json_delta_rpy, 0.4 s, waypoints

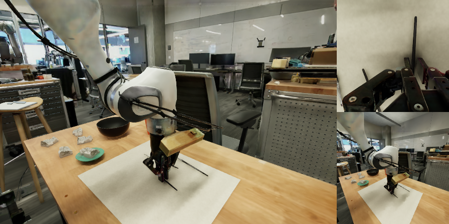R 562 -144 15, 0 0 -100, -99 14 0, 12. Camera 240 -468 387, 70 64 -31, 67 -74 -2

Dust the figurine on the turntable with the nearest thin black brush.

{"arm": {"position": {"x": -2.0, "y": 4.7, "z": 16.8}, "rotation": {"roll": 0.3, "pitch": 0.3, "yaw": 0.0}, "grip": 0.00}}
